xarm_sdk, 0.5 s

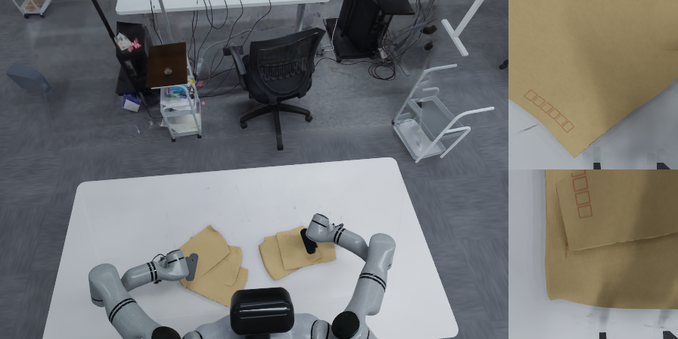R 351 -379 37, 10 -46 -88, 98 21 0, 64. L 265 391 37, 9 46 -88, -98 19 0, 64. Camera 53 -4 1254, 47 -3 -88, -8 -100 -1
right.set_servo_cartesian([350.6, -378.9, 36.9, -179.9, 28.0, 102.4])
right.set_gripper_position(850)
left.set_servo_cartesian([265.1, 390.5, 36.9, -179.8, 28.0, -101.0])
left.set_gripper_position(850)

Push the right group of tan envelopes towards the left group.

right.set_servo_cartesian([347.2, -369.1, 15.7, -179.9, 28.0, 102.1])
left.set_servo_cartesian([269.4, 382.6, 16.9, -179.9, 28.0, -101.0])
